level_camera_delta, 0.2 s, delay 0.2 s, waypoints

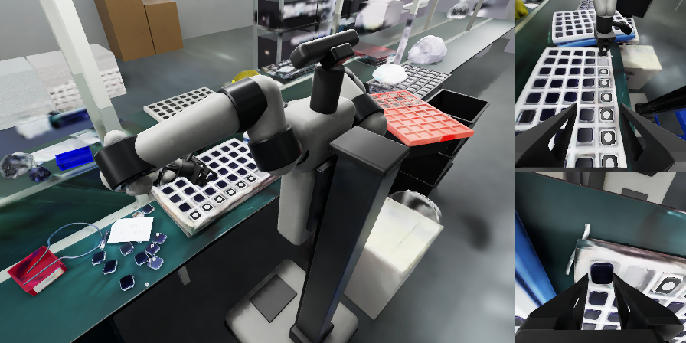R 57 728 916, 0 100 2, -57 1 -82, 39. L -172 606 723, 61 57 56, 68 0 -73, 67. Camera 791, 0 64 77, 100 0 0

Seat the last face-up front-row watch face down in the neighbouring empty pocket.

R500508499499500500501 L501500501500500500502
